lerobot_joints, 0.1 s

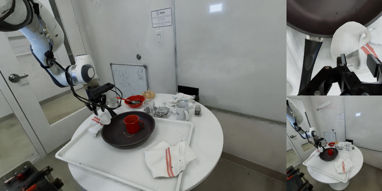R joints -2 37 21 -111 -22 144 -51, 579 194 136, -1 -1 -100, -100 9 1, 42. Camera 128 -524 584, 70 56 -43, 56 -81 -15
{"j1.pos": -2.2, "j2.pos": 37.5, "j3.pos": 20.7, "j4.pos": -111.3, "j5.pos": -22.4, "j6.pos": 144.5, "j7.pos": -51.0, "grip.pos": 47}

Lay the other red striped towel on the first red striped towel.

{"j1.pos": -11.2, "j2.pos": 39.8, "j3.pos": 17.3, "j4.pos": -106.2, "j5.pos": -19.0, "j6.pos": 143.0, "j7.pos": -55.6, "grip.pos": 47}
